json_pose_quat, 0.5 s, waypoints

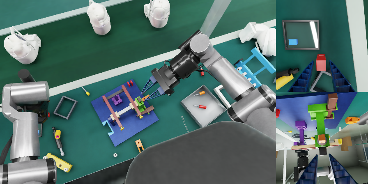R 360 -83 158, -19 84 -51, -98 -21 3, 26. L 465 356 38, 5 25 -97, 98 -18 0, 38. Camera 144 23 878, 31 -11 -94, -33 -95 0
{"right": {"position": [0.360, -0.083, 0.158], "rotation": [0.304, -0.671, 0.551, 0.393], "gripper": 0.026}, "left": {"position": [0.465, 0.356, 0.038], "rotation": [0.080, -0.763, -0.634, -0.099], "gripper": 0.038}}

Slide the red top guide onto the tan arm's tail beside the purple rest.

{"left": {"position": [0.465, 0.362, 0.013], "rotation": [0.081, -0.763, -0.633, -0.099], "gripper": 0.037}}
